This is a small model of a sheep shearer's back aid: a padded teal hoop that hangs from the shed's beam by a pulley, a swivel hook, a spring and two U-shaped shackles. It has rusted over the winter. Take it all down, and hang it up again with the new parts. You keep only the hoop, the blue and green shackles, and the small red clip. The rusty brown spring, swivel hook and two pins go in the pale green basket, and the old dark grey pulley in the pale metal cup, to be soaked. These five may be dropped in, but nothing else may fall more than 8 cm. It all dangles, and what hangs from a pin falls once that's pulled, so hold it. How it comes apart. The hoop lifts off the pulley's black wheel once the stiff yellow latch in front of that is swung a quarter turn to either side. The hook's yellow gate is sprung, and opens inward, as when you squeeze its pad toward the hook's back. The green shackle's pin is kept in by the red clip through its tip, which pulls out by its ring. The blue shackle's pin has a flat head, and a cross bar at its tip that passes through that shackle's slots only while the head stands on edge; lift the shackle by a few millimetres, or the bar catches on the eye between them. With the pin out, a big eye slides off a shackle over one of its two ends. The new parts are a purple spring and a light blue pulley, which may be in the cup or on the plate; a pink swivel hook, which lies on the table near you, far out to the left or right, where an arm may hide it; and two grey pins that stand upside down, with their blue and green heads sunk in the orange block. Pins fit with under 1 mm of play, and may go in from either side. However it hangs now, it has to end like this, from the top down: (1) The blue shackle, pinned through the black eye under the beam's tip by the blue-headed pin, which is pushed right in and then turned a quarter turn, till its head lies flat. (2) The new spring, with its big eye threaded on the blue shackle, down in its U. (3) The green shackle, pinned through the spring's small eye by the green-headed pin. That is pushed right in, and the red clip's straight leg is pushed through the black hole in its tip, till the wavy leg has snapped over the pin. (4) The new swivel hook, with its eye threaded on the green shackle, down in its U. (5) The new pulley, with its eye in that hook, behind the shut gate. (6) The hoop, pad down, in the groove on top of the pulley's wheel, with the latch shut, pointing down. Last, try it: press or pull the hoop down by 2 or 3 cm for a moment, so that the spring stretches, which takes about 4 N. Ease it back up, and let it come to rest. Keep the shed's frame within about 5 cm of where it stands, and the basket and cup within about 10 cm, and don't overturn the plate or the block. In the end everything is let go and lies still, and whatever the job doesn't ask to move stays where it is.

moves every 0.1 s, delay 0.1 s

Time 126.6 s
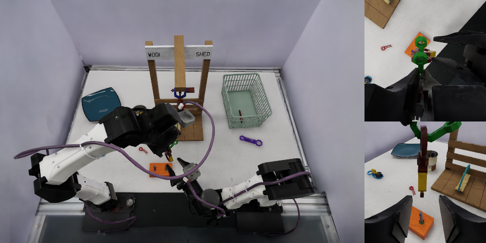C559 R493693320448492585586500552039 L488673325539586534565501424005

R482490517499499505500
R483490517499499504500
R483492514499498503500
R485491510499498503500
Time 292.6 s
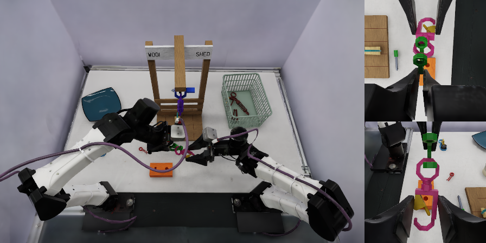C559 R506692329401511500500498600034 L491685329571570504505501400005

L502499499
L503500499
L503500499
L503500499
L502500499
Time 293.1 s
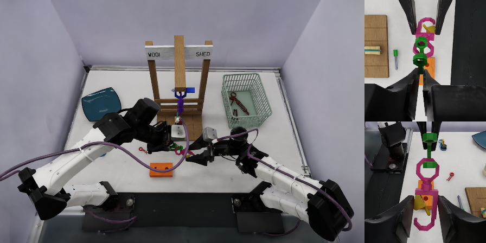C559 R506692329401511500500498600034 L491685329571571504505500400005

hold
hold
hold
R500500500500500500531
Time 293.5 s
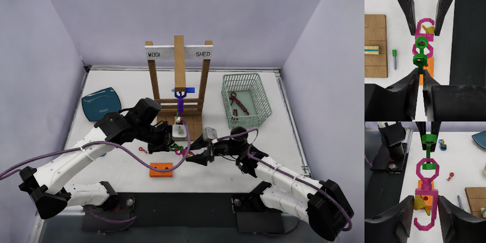C559 R506692329401511500500498600034 L491685329570571504506499400005

R500500500500500500531
R500500500500500500529
hold
hold
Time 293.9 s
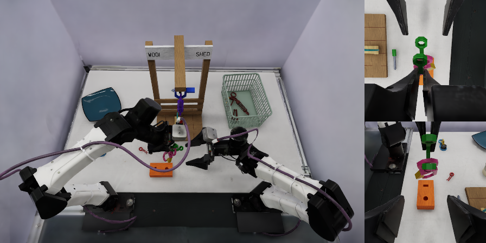C559 R506692329401511500500498600064 L491685329570571504506499400005

hold
hold
R500500499
R500501499
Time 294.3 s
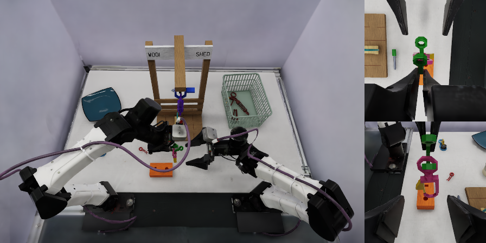C559 R506692329401511500500498600064 L491685329570571504506499400005

R502501498
R504502497500499499500
R510500498
R516499498
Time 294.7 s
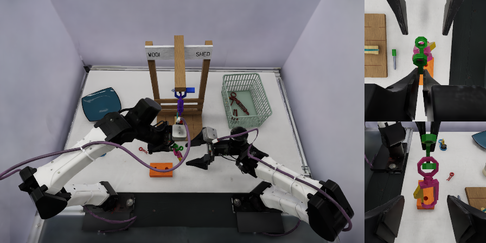C559 R506692329401511500500499600064 L491685329570571504506499400005

R518501502
R517505504501499499500
R511516512500500498500
R507525518499500497500
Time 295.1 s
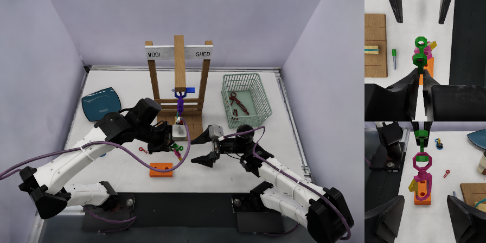C559 R512691332401510503503498600064 L491685329570571504506499400005

R496539526498501495500
R488546532500502495500
R480555536501502494500
R476556540504503495500
